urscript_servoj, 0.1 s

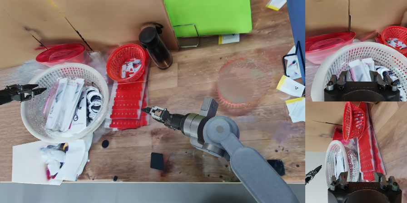R joints -48 71 -11 98 113 -30 22, 419 176 98, 29 90 -31, -9 -29 -95, 62. L joints 94 -14 -71 -80 -43 40 50, 480 603 213, 63 -20 -75, -31 -95 0, 51. Camera 136 -189 859, 37 40 -84, 15 -92 -37
servoj([-0.8351, 1.2429, -0.1916, 1.7095, 1.9706, -0.5282, 0.3856]) # right
rq_move(101) # right
servoj([1.6424, -0.2366, -1.2378, -1.3957, -0.7491, 0.6904, 0.8692]) # left
rq_move(129) # left

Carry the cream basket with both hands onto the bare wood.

servoj([-0.8033, 1.2941, -0.2680, 1.6746, 1.9490, -0.4648, 0.3787]) # right
rq_move(102) # right
servoj([1.6473, -0.2429, -1.2713, -1.3383, -0.7449, 0.7183, 0.8886]) # left
rq_move(126) # left
